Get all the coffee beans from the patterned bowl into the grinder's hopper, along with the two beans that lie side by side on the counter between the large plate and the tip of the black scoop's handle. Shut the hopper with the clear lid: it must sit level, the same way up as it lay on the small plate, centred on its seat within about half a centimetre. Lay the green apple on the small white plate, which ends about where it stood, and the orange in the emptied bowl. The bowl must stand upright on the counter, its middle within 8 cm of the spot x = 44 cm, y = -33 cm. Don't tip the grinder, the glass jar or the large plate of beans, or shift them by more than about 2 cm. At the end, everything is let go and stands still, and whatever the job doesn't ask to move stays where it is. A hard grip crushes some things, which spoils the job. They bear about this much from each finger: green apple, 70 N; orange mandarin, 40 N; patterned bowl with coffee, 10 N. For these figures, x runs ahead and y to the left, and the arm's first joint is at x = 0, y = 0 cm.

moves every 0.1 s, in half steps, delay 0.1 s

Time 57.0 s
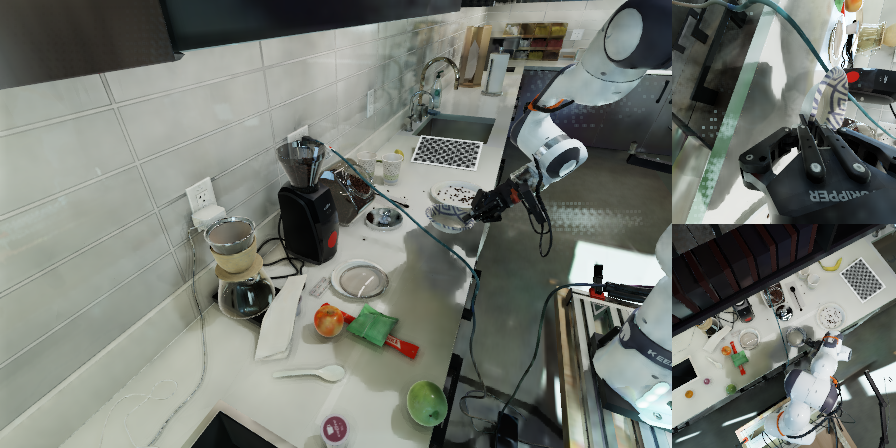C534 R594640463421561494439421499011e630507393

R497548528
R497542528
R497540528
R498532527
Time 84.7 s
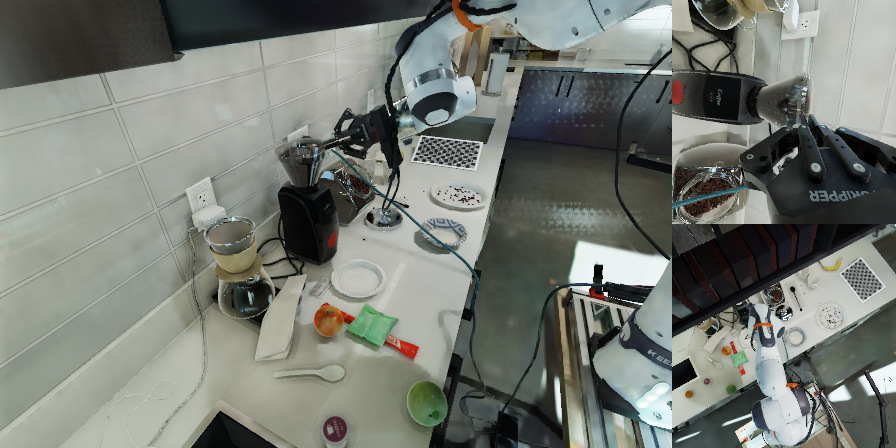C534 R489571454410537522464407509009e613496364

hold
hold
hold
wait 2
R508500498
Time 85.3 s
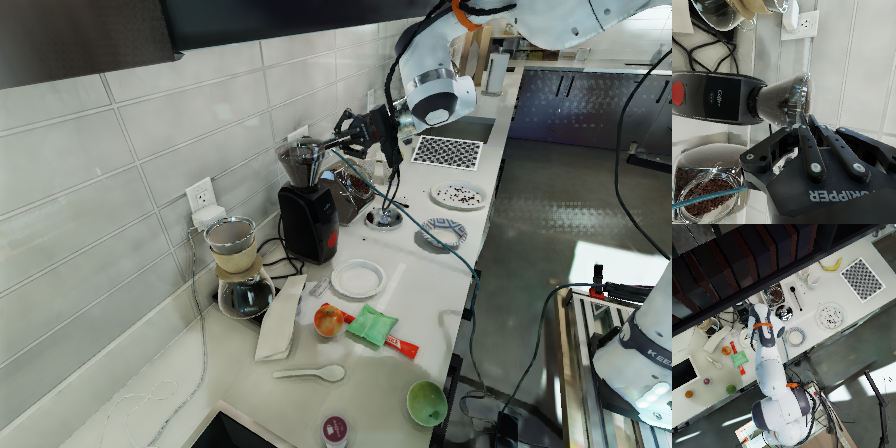C534 R489571454410537521464407509009e613496364

R514500497
R519500495
R524500491
R523502489
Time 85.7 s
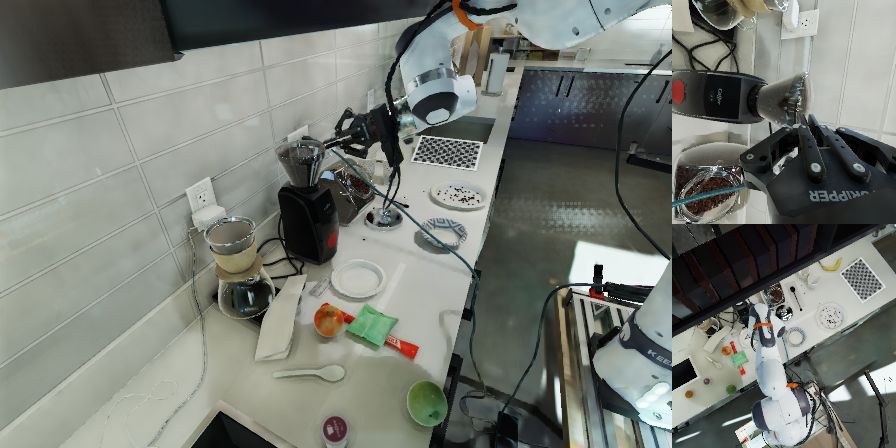C534 R490571455410537522464407509009e613496364

R526502485
R528502485
R523502486
R523502486502498501511
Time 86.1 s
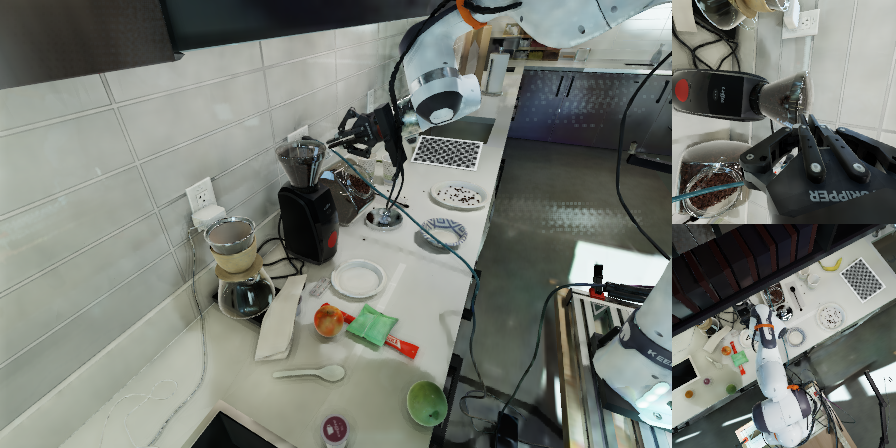C534 R492571454410538522464407510009e615495363

R520502486502496501511
R517504487502496501508
R513502490
R511502490
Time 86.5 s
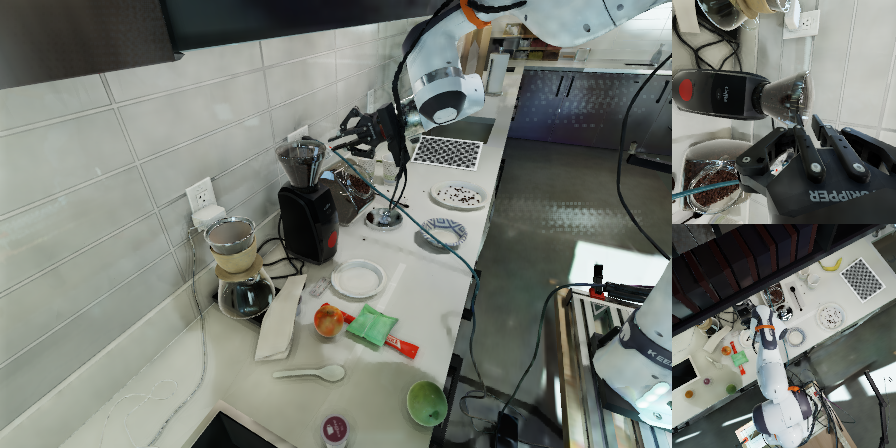C534 R493571454410538522464407510020e616495362

R509502489
R509502489
R510502492
R508500495
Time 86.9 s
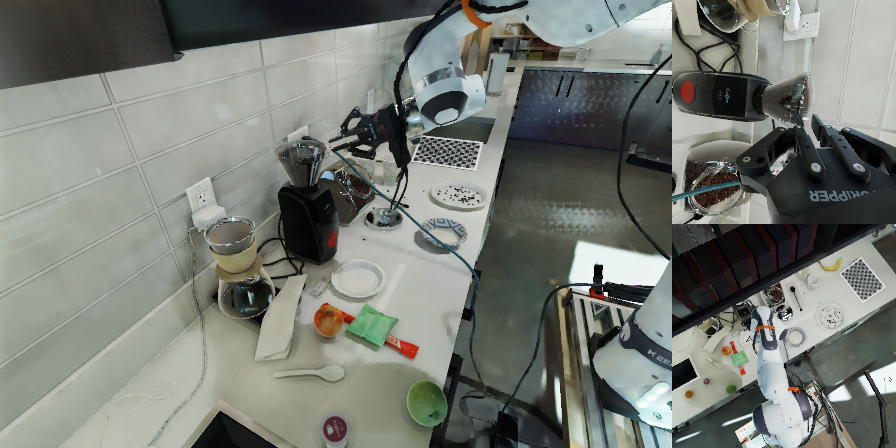C534 R494571453410538521464407510020e616495362

R506500499
hold
hold
hold
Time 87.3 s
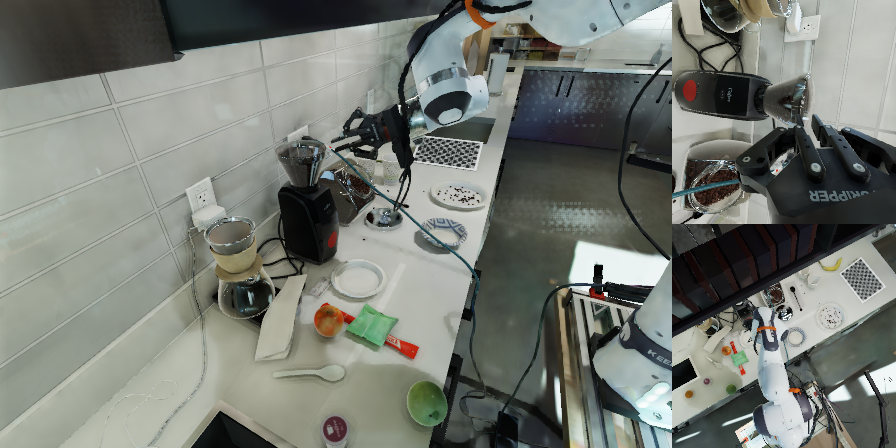C534 R495571452410537521464407509020e617494361

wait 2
R522498495
R550496488
R568502466499500494540
R577506447497498489540
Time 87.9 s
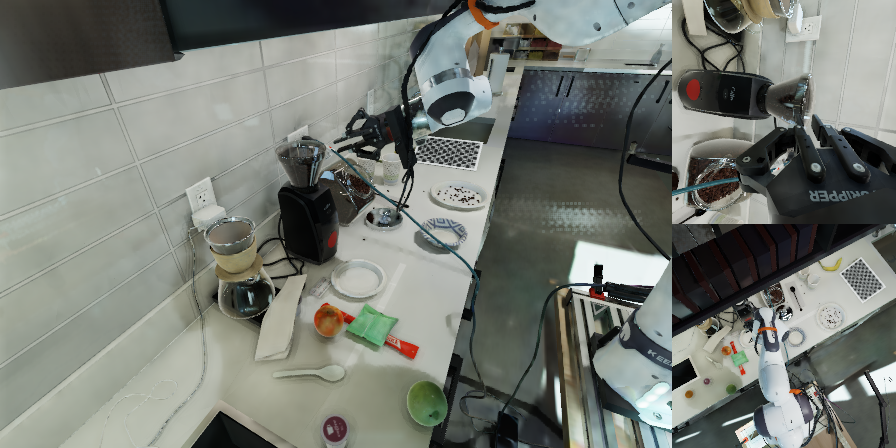C534 R498572452410538521463407509021e618494360

R561504446499498490540
R546512432496498483540
R534524422494498480540
R527534411493498472538
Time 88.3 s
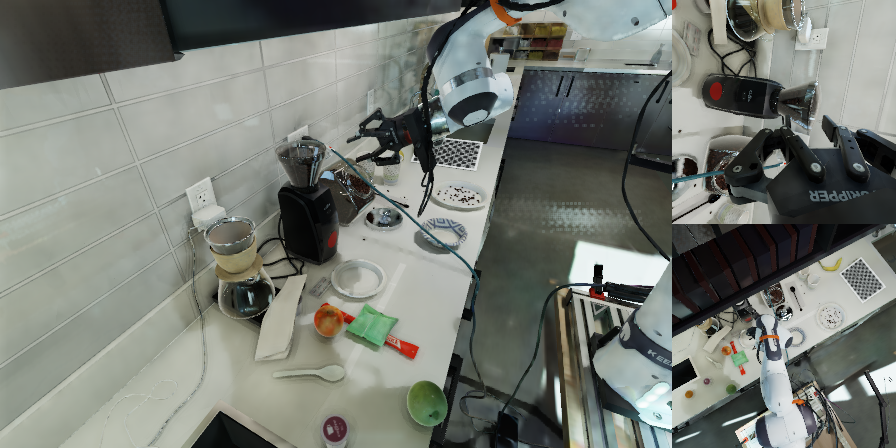C534 R506573445411542519458409507054e624491354

R519530427494500475529
R519528427494502475520
R522530426495504474510
R525534421496504472500
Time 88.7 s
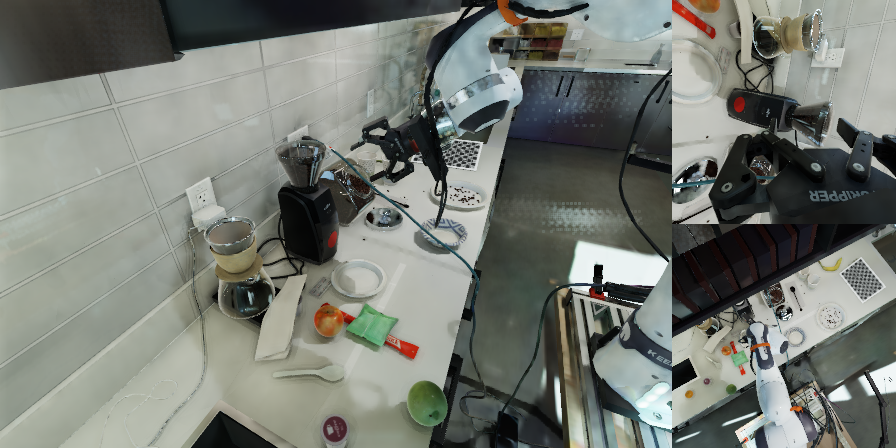C534 R508579432417553515447415507087e628490349

R521526435498504477500
R520524433498504477500
R523524432496504476500
R524528423495504474500
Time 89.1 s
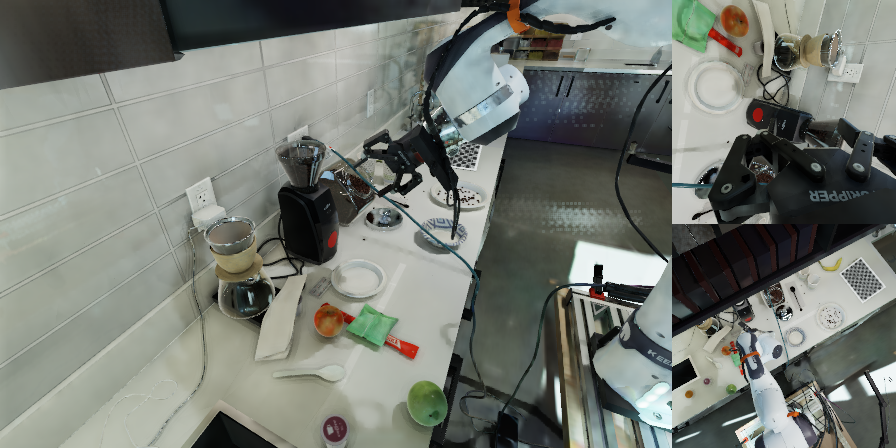C534 R511584421424563512437423506088e630489344

R518520436496504479500
R519520434499504478500
R520522433499504478500
R520526425499504476500
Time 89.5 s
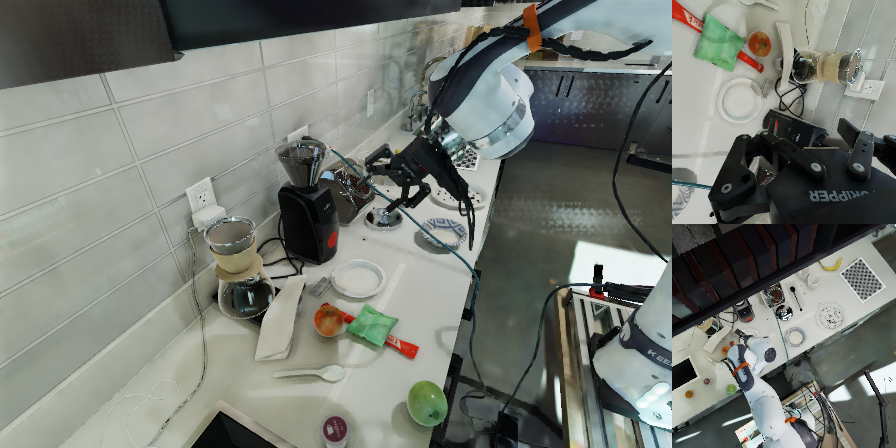C534 R514590410432573509427432506088e633489340

R516518439500506481500
R516516439500506481500
R518518441501506479500
R519522432500504477500
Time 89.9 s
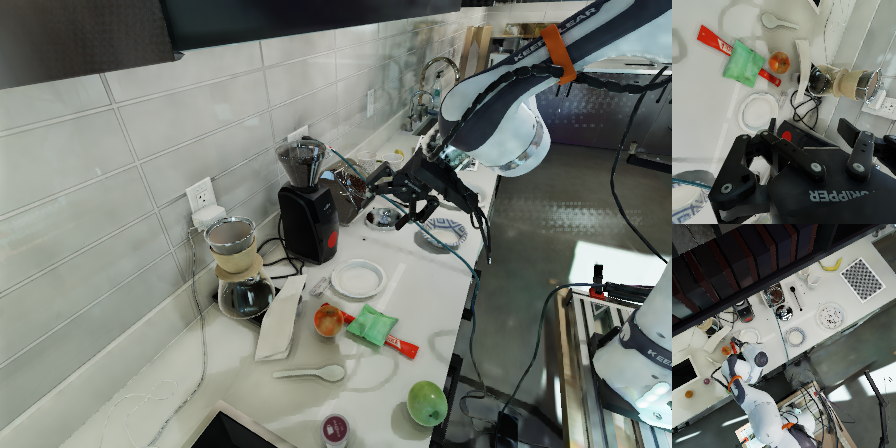C534 R517595398442581507419441505088e635489335

R514514443499504483500
R513514437497504482500
R515516434498504480500
R516520425498502477500
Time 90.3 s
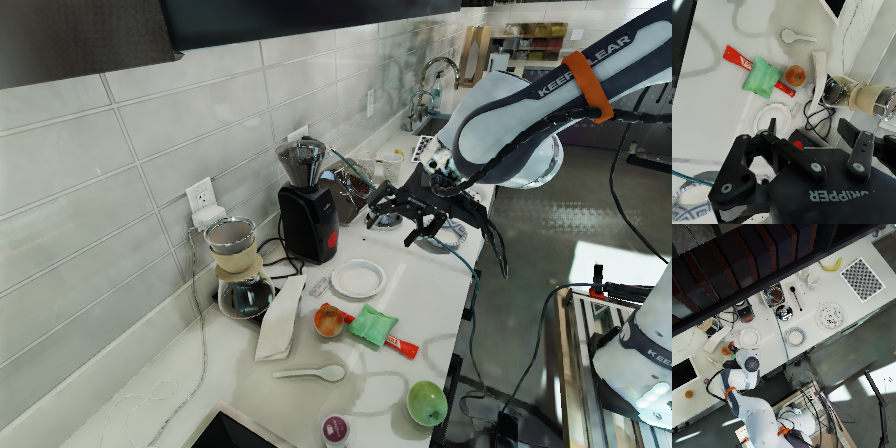C534 R519600388452587506413451504088e636490330

R510514438499502483500
R508512437497502482500
R510514434498504480500
R509518424498502477500
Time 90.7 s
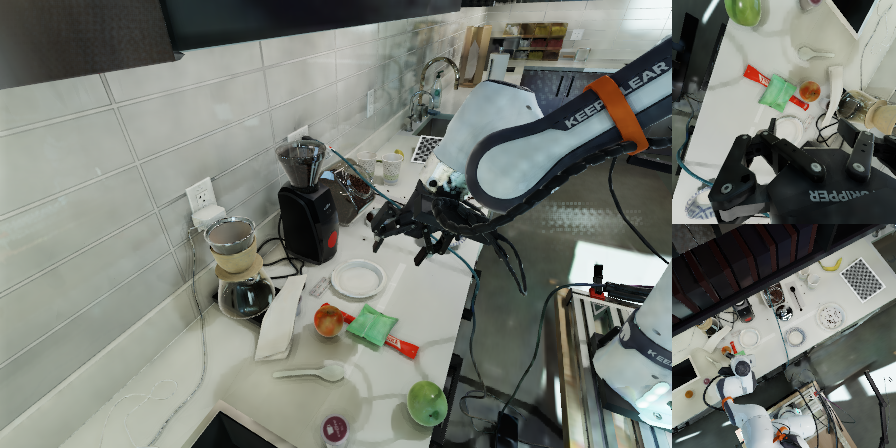C534 R523605377462592504407462502088e637490326

R504512437499504483500
R504512437499502483500
R504514432498502480500
R505518423498502477500
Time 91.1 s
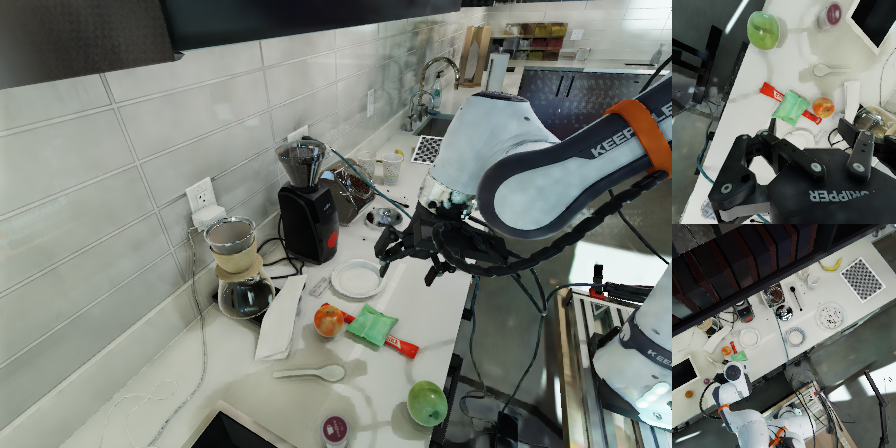C534 R526610366473596502404473501088e637491323

R495510436499502483500
R491512434498502485500
R492516429498502485500
R493524420496502483500
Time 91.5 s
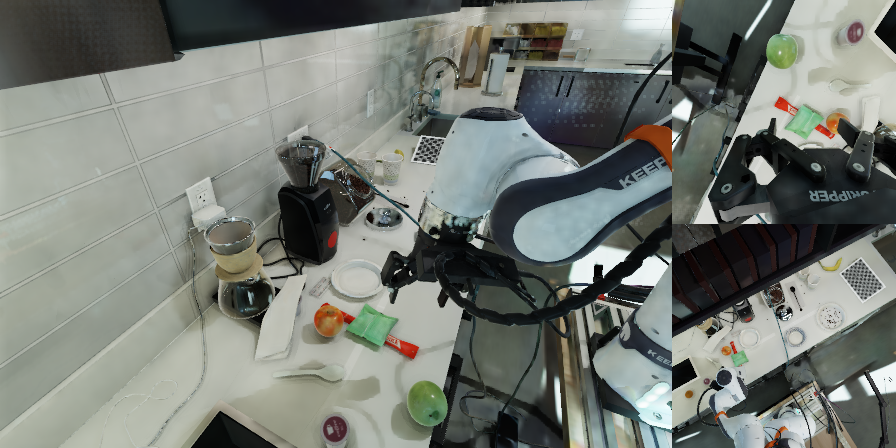C534 R530615357484599502401484500088e636492321

R486518431496502488500
R485524430495502490500
R484528431494502491500
R485530430494502491500
